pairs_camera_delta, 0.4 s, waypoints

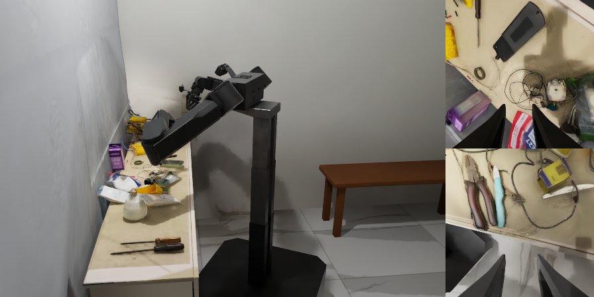R -203 -242 2479, -43 89 17, -32 -33 89, 36. L -276 6 1916, -24 71 66, 57 65 -50, 31. Base. Camera 787, 0 -94 -34

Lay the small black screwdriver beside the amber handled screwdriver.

R: rotation rx=+0.0 ry=+0.0 rz=+0.0 grip=-1 | L: position x=+12 y=-42 z=+145 rotation rx=-13.2 ry=+12.3 rz=-5.0 grip=+1 | base forward=+0 left=+0 turn_left=+0.0
